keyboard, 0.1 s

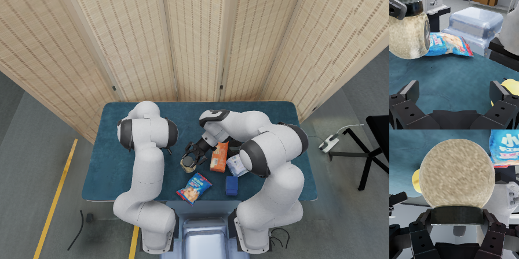R -62 1089 413, -69 48 -54, 62 1 -78, 56. L -206 1149 456, 54 43 -72, -78 -6 -62, 85. Camera 1242, -2 87 49, 100 2 0

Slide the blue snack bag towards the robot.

R> a6 f2 s5 x17 L> a1 w1
